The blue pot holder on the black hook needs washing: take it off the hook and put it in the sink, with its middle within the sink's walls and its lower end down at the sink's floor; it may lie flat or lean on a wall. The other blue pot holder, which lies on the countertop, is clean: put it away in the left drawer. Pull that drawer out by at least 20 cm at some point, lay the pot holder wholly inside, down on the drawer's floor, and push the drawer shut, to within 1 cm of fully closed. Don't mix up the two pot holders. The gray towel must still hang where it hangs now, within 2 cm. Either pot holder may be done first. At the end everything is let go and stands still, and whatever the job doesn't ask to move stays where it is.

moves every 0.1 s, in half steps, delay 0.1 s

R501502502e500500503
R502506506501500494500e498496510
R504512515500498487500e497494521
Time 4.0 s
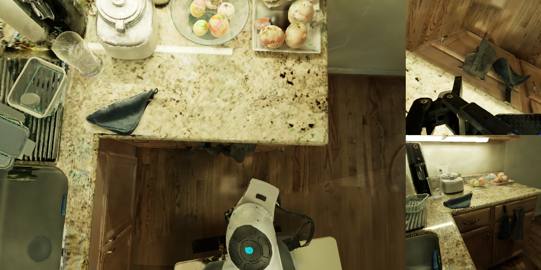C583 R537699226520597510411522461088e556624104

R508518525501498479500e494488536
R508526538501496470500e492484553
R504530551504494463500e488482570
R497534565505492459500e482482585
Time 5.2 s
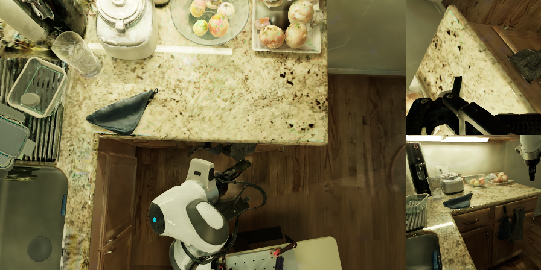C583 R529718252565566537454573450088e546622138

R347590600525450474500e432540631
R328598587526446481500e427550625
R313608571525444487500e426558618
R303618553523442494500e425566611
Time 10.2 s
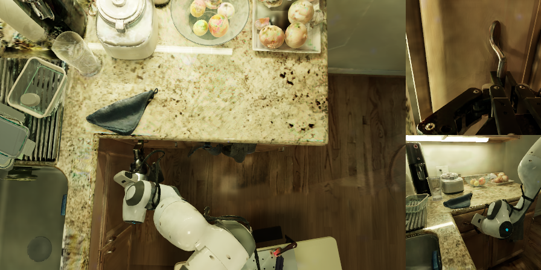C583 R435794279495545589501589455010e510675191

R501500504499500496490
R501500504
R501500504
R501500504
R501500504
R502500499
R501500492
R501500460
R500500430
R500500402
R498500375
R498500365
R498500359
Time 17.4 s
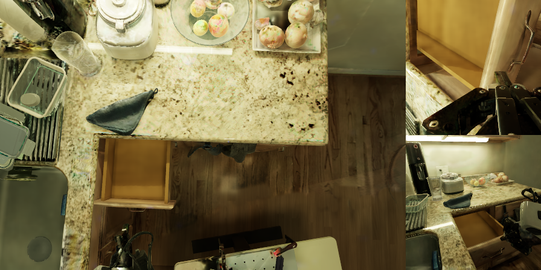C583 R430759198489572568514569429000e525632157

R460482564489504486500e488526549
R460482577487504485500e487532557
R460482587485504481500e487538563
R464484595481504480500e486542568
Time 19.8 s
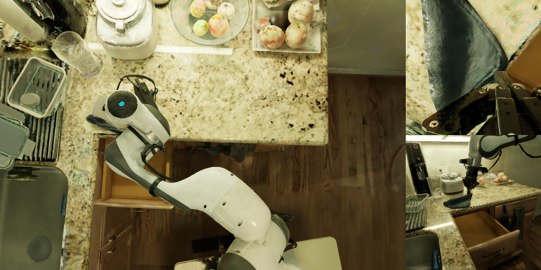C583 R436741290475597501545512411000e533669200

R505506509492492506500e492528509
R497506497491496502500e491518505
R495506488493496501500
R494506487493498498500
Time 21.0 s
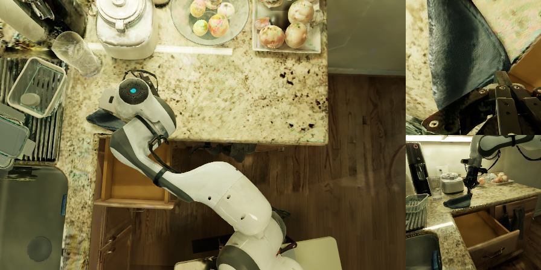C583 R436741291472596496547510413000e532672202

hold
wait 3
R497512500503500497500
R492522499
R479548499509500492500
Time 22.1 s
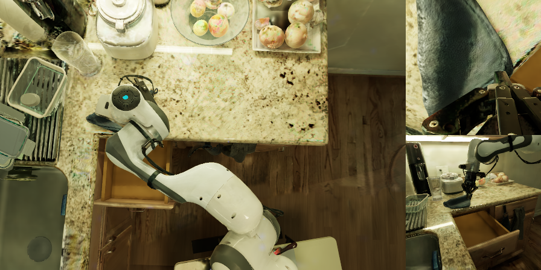C583 R431751288476597497550509414000e528676202

R482568522513504494500
R483564524513504497500
R491548520512506498500
R498532517510506500500
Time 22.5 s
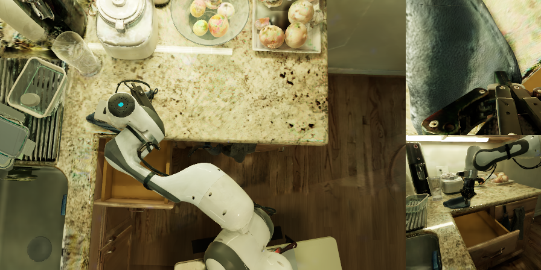C583 R429759288478597499550510414000e526679202

R514528507510506500500
R526528497509504498500
R543528483509504498500
R560524472507502496500
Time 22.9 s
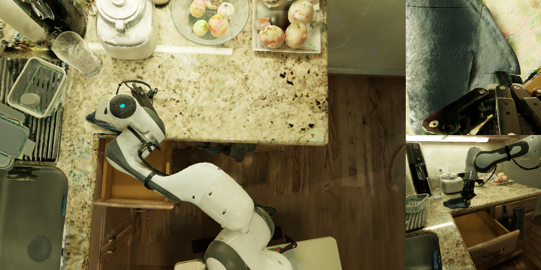C583 R429760288476597500549512414000e527679202

R575522459506502495500
R589524448504502492500
R594524441504502489500
R591524438504502489500
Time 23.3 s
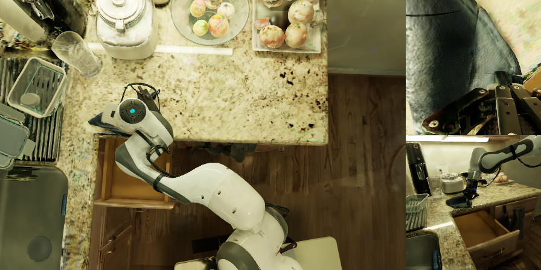C583 R435760286473596502548515414000e535672202

R579522442504502489500
R568520447504502489500
R553506457502500490514
R542490463502500490505
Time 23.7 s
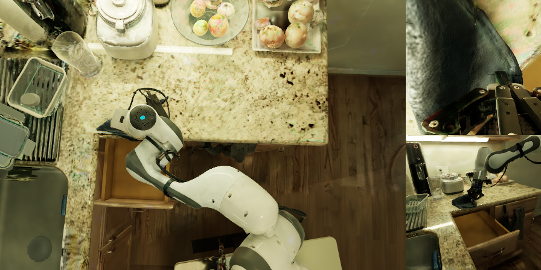C583 R440760283474597502548514414001e541667201

R528462477502500490517
R520440483501500492508
R500426510501502492532
R482420535499502493523
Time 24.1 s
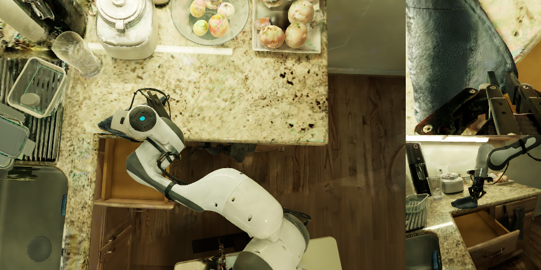C583 R442754282477597502549513414019e541664200

R473432546498502494540
R466452544497502497532
R466478541499500498524
R472494536497500500514
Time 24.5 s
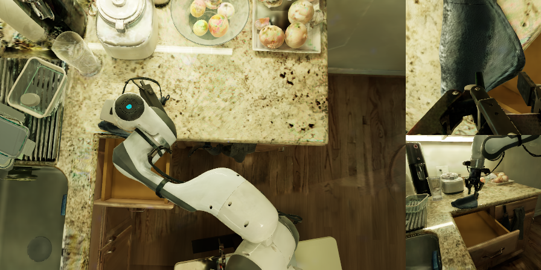C583 R439743287480598501549511413053e535666200

R478502533497500500505
R483500530
R486498527500500500508
R488496526500500500508
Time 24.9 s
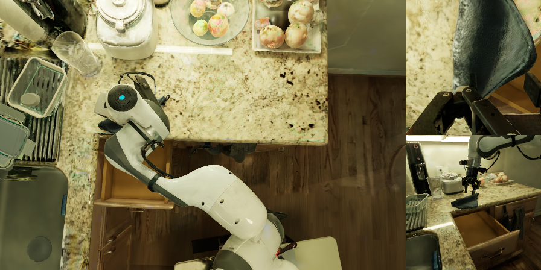C583 R436742290480598500549510413059e530671200

R489494525502500499506
R489494525
R492496519
R497500515
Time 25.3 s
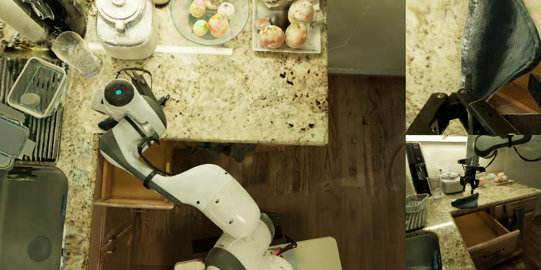C583 R434741292480598499549509413066e525676200

R500502513
R505504512
R505502509
R505502509
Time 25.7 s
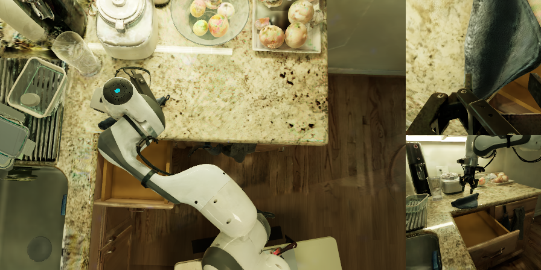C583 R434741293479598499549510413066e524677200

R504502507
R501502504
hold
hold
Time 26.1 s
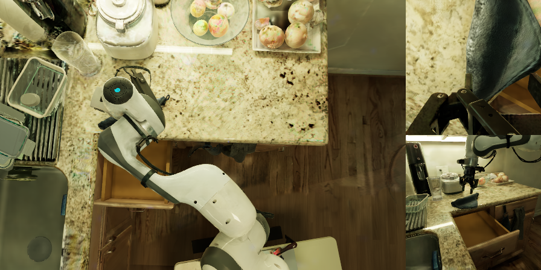C583 R434741294480598500549510413066e523678200

hold
R504500502
R504500502
R498504507504502502500
R493508511508502504500
R481522518512504508500
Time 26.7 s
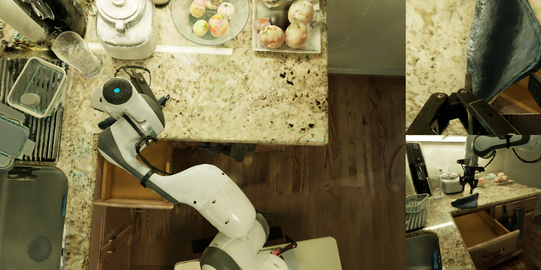C583 R434741294480598500549510413066e523678200

R471536524516506510500
R470556520515506509500
R472568513511506507500
R476570509507506505500
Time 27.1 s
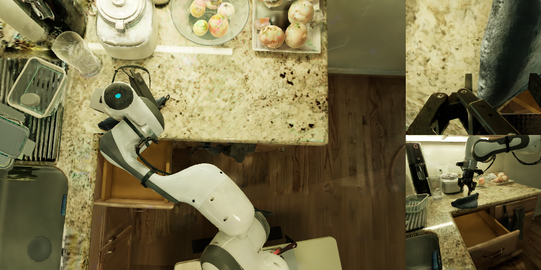C583 R430747297477597507548518414066e523680201

R478564508504506505500
R479552507504506505500
R479540507504506505500
R482526510504506505500
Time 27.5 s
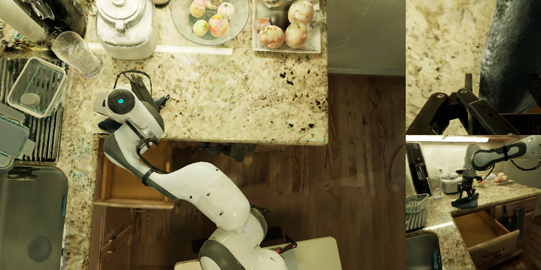C583 R429756298477597507548518414066e522684202

R482522510504506505500
R484520508504506505460
R485520507504506505460
R485520507503506503460
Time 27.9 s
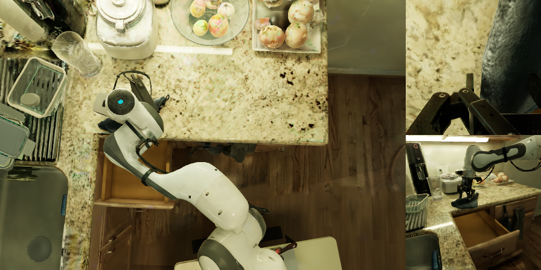C583 R428756298476597508547519414054e522684202

R487520506503504503460
R488520505503504503460
R490518503503504503460
R490516503503504503460
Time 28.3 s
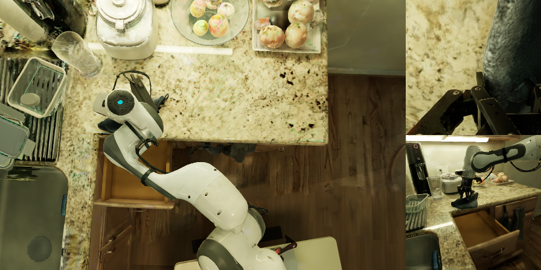C583 R428757298476597509547519414043e522685201

R490516503503504503460
R490514503
R490514503
R490514503
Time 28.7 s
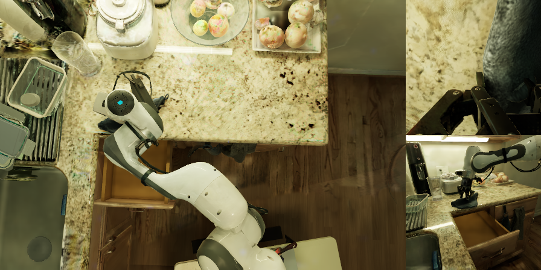C583 R428757298476597509546519414043e521685201

R490514503
R488508502
R488502502
R489476496
R491450492
R489414480
R493378469
R498354460
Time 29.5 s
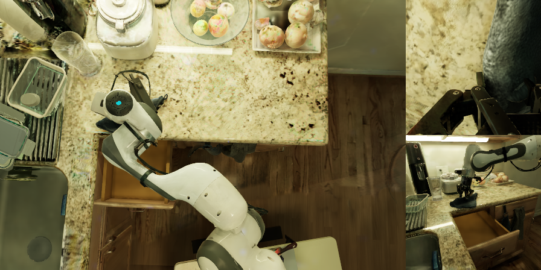C583 R426751299474596511545522413043e521682201

R508348447
R515374446495500497490
R521404447492500496490
R520444455492498496490
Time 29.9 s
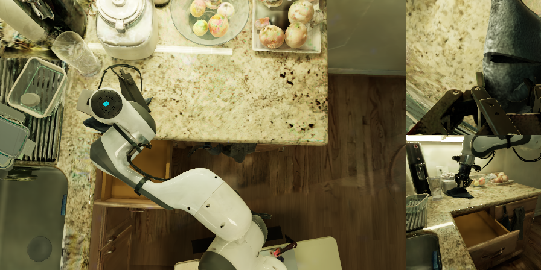C583 R424733296474596514544524414043e522675199

R519472461490498498490
R518486465490498498490
R516488466492500499490
R513484469492500499490
